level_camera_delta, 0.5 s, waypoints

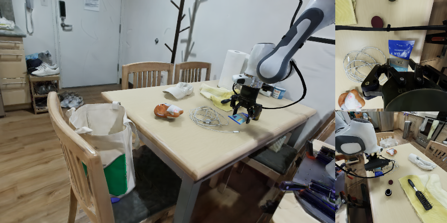R 410 377 842, 2 100 0, 63 -1 -78, 69. Camera 433, 6 42 91, 99 -15 0

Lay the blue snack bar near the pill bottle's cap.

R577510536500498502460
